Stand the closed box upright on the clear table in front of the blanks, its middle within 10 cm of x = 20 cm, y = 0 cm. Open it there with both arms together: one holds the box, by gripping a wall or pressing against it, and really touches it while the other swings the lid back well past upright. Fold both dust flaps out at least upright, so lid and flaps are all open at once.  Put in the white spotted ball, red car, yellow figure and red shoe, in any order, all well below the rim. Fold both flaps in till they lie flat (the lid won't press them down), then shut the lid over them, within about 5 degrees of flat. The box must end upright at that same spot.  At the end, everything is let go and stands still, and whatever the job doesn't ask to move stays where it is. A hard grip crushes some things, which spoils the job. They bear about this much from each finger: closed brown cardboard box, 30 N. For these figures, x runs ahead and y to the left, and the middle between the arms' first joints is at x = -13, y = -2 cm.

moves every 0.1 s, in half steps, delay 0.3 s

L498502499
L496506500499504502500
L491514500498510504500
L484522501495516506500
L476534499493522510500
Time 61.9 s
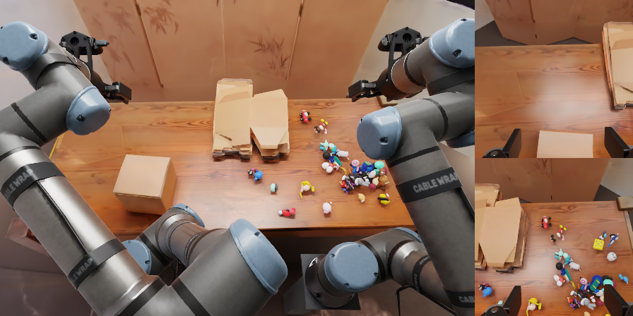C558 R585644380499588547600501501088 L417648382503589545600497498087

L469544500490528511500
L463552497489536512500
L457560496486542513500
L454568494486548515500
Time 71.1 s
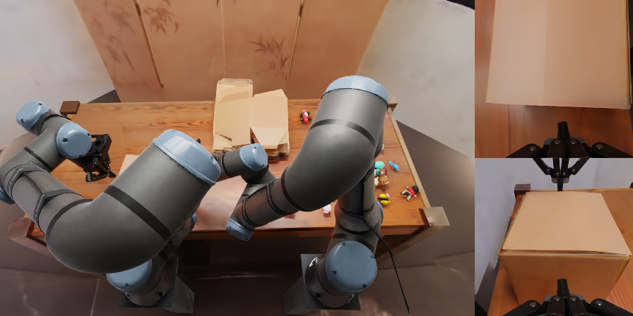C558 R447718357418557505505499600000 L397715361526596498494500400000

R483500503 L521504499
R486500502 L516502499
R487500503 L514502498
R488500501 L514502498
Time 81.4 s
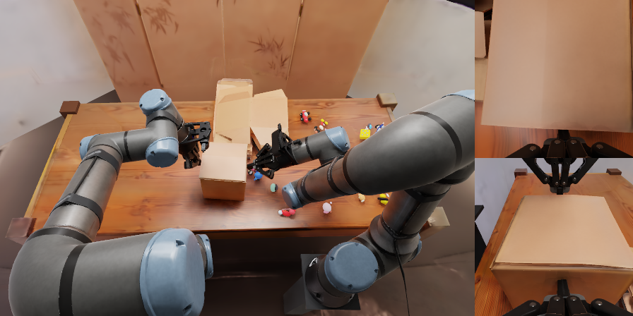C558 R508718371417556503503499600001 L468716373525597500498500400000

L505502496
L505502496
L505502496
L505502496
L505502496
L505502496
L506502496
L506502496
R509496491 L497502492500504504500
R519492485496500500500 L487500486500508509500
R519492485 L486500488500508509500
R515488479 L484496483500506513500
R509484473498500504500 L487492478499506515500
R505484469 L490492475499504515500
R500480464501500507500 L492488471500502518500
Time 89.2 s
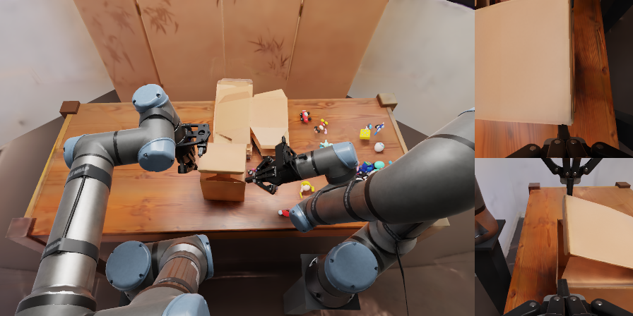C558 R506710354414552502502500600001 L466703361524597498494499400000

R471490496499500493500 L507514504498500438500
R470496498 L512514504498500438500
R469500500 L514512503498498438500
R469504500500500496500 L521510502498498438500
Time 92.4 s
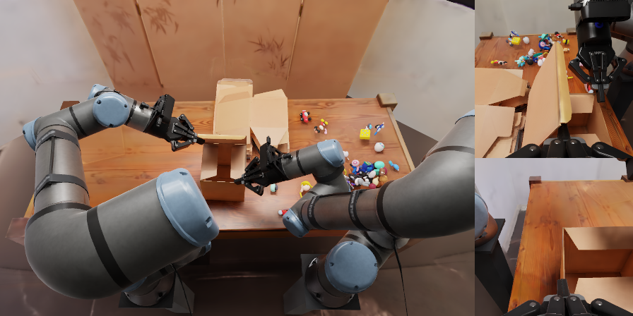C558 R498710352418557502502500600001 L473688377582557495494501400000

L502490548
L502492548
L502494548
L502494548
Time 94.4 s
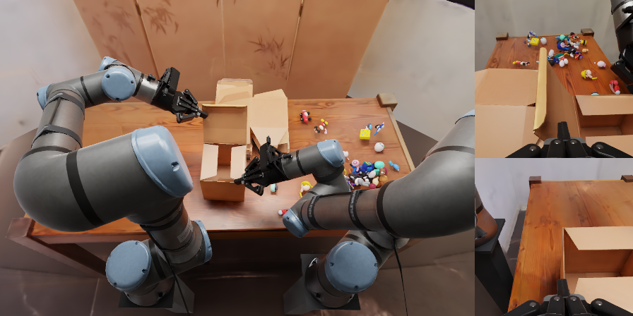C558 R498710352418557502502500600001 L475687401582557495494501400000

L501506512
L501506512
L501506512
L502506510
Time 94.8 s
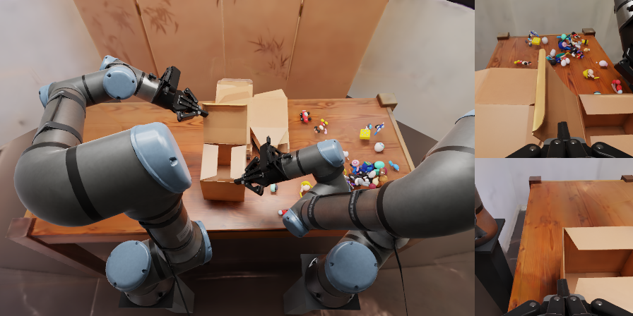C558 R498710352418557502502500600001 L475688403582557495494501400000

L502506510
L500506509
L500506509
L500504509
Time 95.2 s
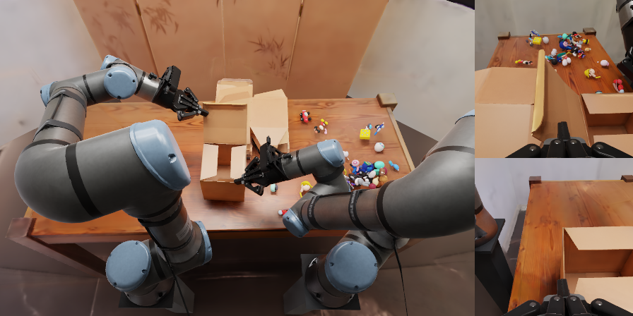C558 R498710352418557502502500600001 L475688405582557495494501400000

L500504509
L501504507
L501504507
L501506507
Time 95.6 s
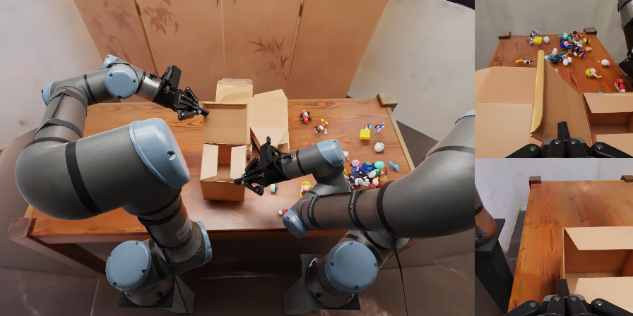C558 R498710352418557502502500600001 L475689406582557495494501400000

L501506507
L501504507
L502504505
L500502504
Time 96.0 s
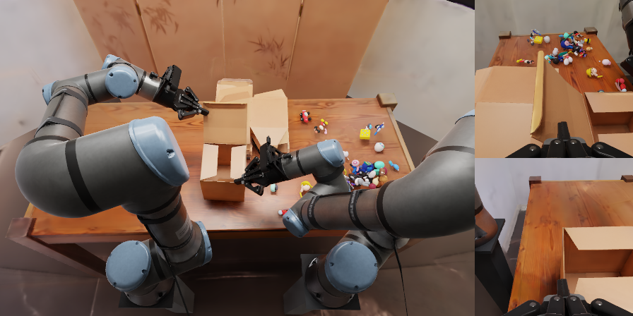C558 R498709352418557502502500600001 L475689406582557495494501400000

hold
hold
hold
hold
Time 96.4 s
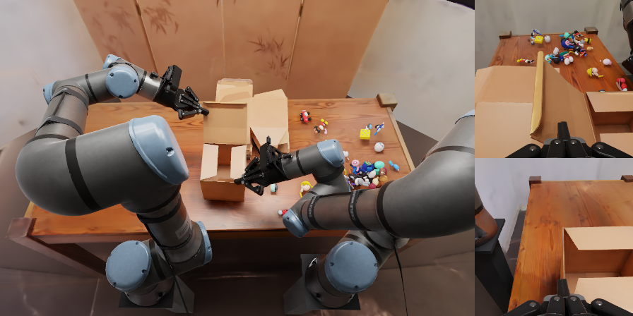C558 R498709352418557502502500600001 L475690407582557495494500400000

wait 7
R506498501499500497500 L504506488499500502500
R510490503497500496500 L505510478498500504500
R512486504496500495500 L506514470
R514482507496500495500 L507518463499498506500
R516478508496500495500 L507520461499498506500
R516478508 L507520461499498506500
R520482510 L507520459499498506500
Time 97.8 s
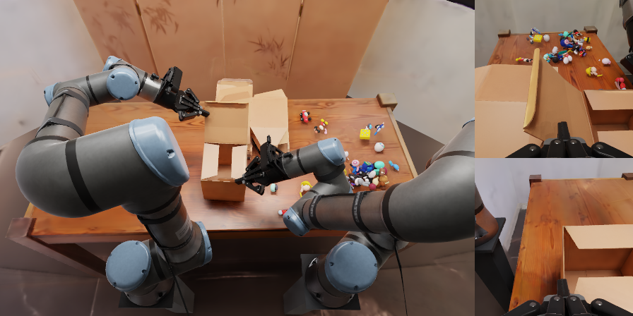C558 R499709352419558501502501600001 L476691405581558495494500400000

R521484511496500498500 L507520459499498506500
R521488511 L507520461499498506500
R523490512497500501500 L507520459499498506500
R525494513498500504500 L506522458499498506500
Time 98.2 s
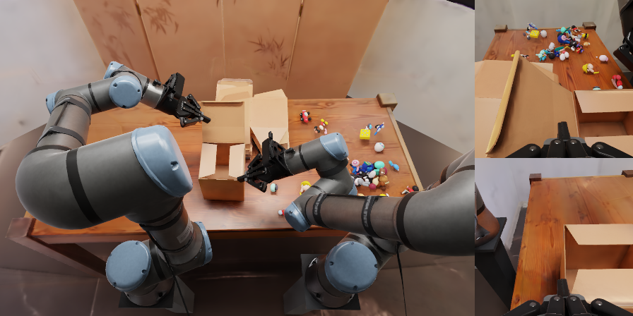C558 R501707353420559500502503600001 L476693401580560495495499400000

R525496513 L505520460499500506500
R525500513500502504500 L506522458499500506500
R527502514499502506500 L506522458499500506500
R525504513 L507520461499498506500
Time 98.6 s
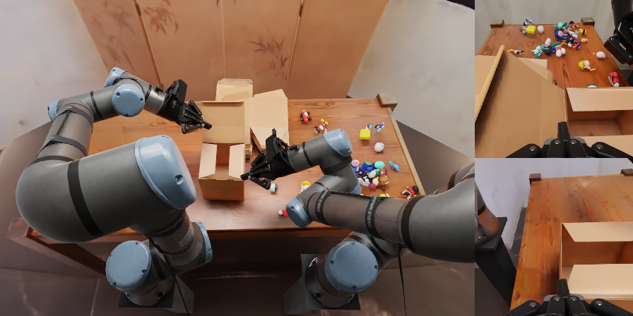C558 R503706355419559499502504600001 L477696396579562496496499400000

R521506515 L507520459499498506500
R518510518500500504500 L507520459499498506500
R515512519 L507520461499498506500
R511512522502500505500 L507522459499498506500
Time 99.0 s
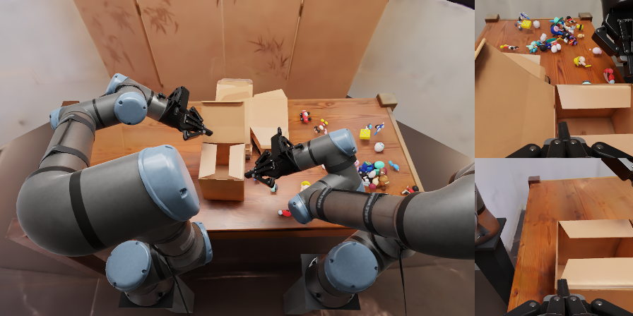C558 R506706356418558499502504600001 L478698391577564496496498400000

R511514523 L506522458499498506500
R509514522 L507522461499498506500
R508516524502500505500 L507522459499498506500
R505516525 L509522460499500506500
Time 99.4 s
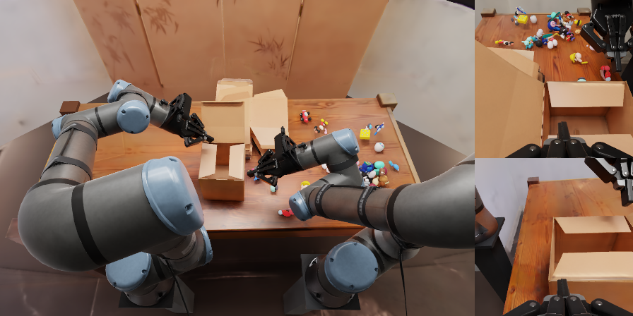C558 R508707358417556499502504600001 L479700386575566496497498400000

R503516524 L508522462
R503516524500500504500 L513524462498500504500
R503518524 L516526463
R503516524 L519526467498498504500
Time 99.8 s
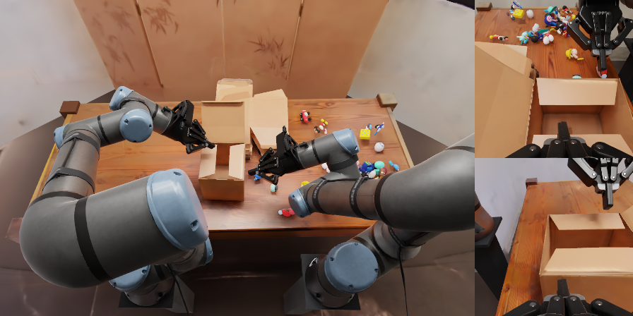C558 R509709361416555499502504600001 L480703381574567496498497400000

R503518524500500504500 L523526472
R503518524 L526528475
R503516524 L527528478
R501516525500500504500 L531530482
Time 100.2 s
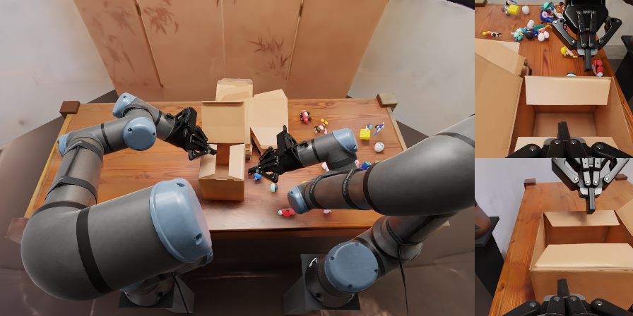C558 R509712364416554499502504600001 L482706377573568496498496400000

R501516525 L533530488
R501516525 L531530491
R497516523501502503500 L532532494
R494516521 L534532495
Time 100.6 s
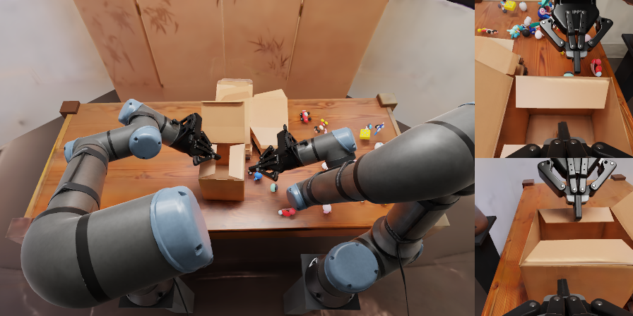C558 R510714366415552499502504600001 L485709374572569496498496400000

R490516520 L531532496
R486514518501500503500 L534532495
R482514518 L534532495
R481512515 L534532495
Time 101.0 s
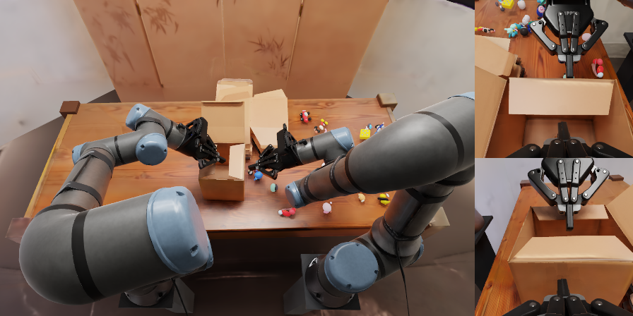C558 R509716369414551499502504600001 L489713374572569496498496400000

R485508512 L526514497
R489506508 L519494498
R493502505 L513478500
R496502503 L509466500
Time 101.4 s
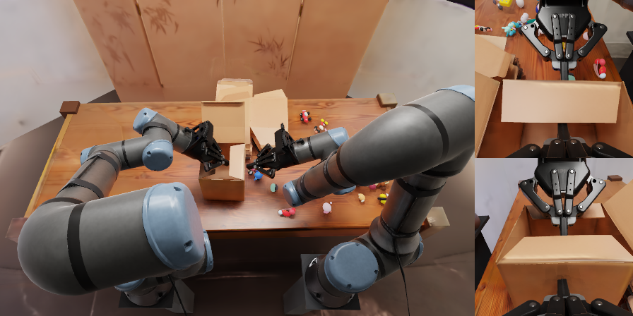C558 R508718371414551500502504600001 L493717373572569496498496400000

L511460501
L511458501
L513458500
L515458501
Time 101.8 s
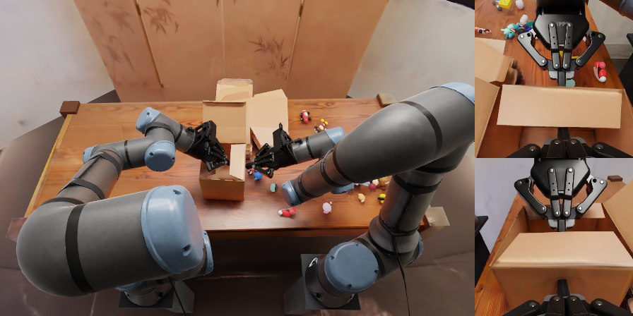C558 R507718372414551499502504600001 L495715373572569496498496400000

L518458500
L518458500
L522462500
L527464500
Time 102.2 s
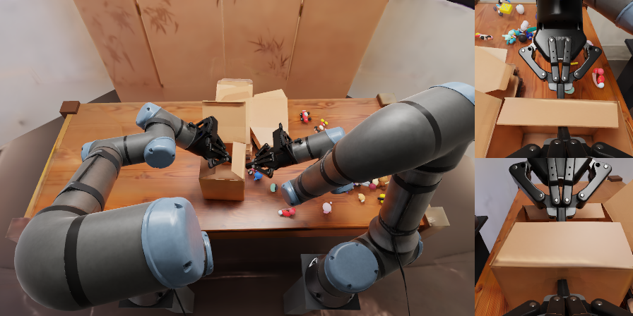C558 R506718372414551499502504600001 L496710373572569496498496400000

L531470500
L536476500
L538484499
L541490498
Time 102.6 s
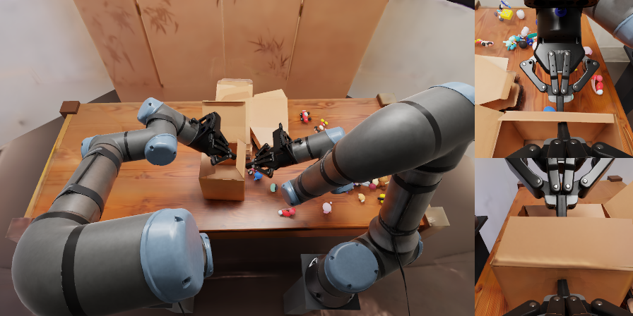C558 R506718372414551500502504600001 L499706373572569496498496400000

L541498498
L542504497
L541512498
L540520496
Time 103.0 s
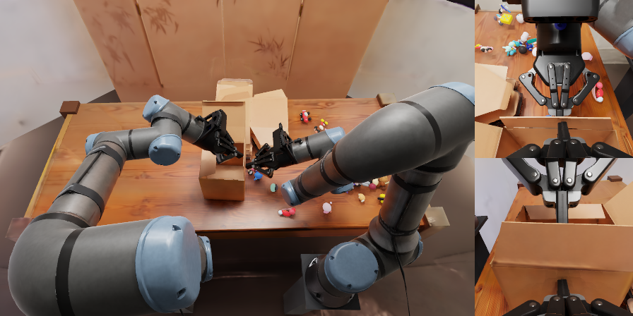C558 R506718372414551500502504600001 L503703373572569496498496400000

R512494499 L526512497
R521488499 L512504499
R525486499 L500496500
R530482499499500497500 L493492501
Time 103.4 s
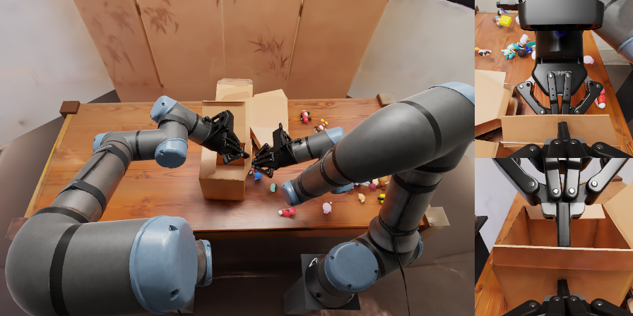C558 R506718372414551499502504600001 L508704373572569496498496400000

R528482498 L488488501
R528482498 L487486503
R526484497500500496500 L488486501
R523484498 L488488501
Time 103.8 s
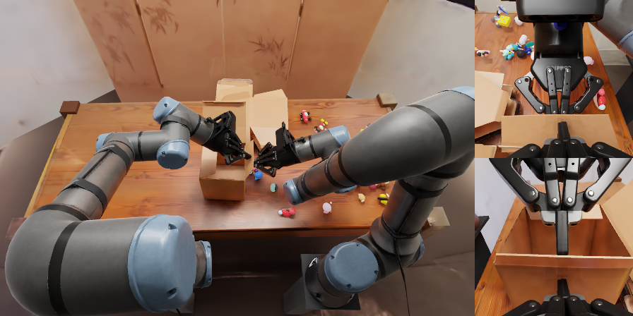C558 R509717372414551499502504600001 L509704372572569496498496400000

R521484499 L490488502
R518486500500500496500 L490490502
R515486501 L490490502
R513486502 L490492502
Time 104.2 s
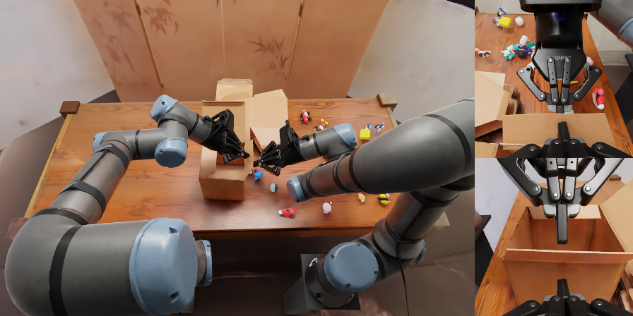C558 R512715372415552499502504600001 L508703372572569496498496400000

R513486502 L492492503
R511488501501500498500 L493494501
R509490500 L495494502
R509490500502500496500 L495494502
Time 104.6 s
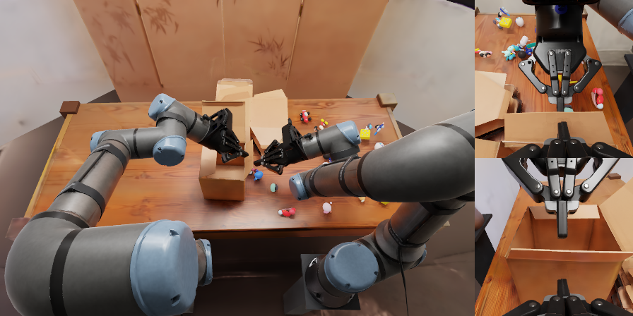C558 R514713371415553499502504600001 L507702373572569496498496400000

R508492502 L495494502
R508492502 L495494502
R506494501 L495496502
R506494501 L495496502
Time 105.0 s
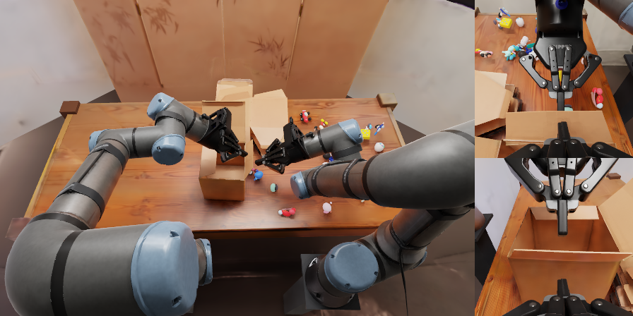C558 R515712371416554499502504600001 L506701373572569496498496400000

R506494501499500497500 L495496502
R506494501 L495496502
R505494503 L496496500
R505492503 L496496500
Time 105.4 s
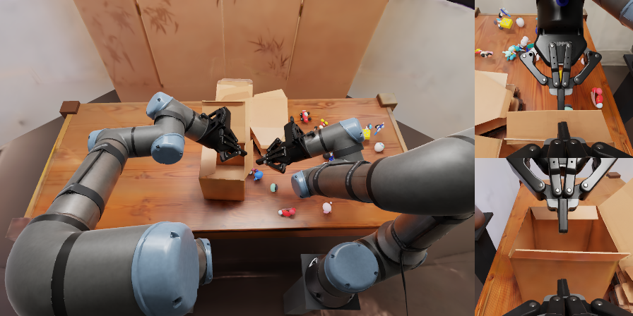C558 R516711371416555499502504600001 L506701373572569496498496400000

R505492503 L496496500
R506492501 L495496502
R506494501 L495496502
R506494501501502498500 L496496503
